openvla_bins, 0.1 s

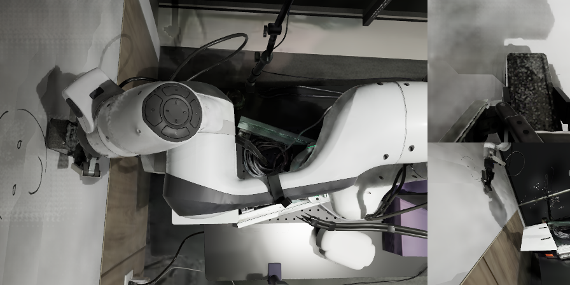R -249 -5 747, -59 9 80, -5 99 -14, 50. Camera 1312, 0 -13 -99

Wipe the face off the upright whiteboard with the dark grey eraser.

128 128 128 128 128 128 28
